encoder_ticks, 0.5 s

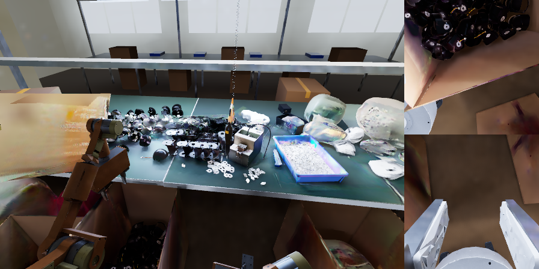R joints 139 -113 -108 -110 -32 117 36, 490 -102 113, 43 -10 -90, -24 -97 -1, 29. L joints 4 96 -103 -65 10 125 -75, 774 353 147, 0 1 -100, 91 -42 0, 84. Base. Camera 248 -1 713, 86 2 -52, 2 -100 -1
3633,761,815,797,1687,3383,2454,29,2091,3141,879,1309,2159,3468,1194,84,0,0,2048

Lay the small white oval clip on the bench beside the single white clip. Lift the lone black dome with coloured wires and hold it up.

3633,761,815,797,1687,3383,2454,29,2091,3141,879,1309,2159,3468,1193,84,23,-9,2052
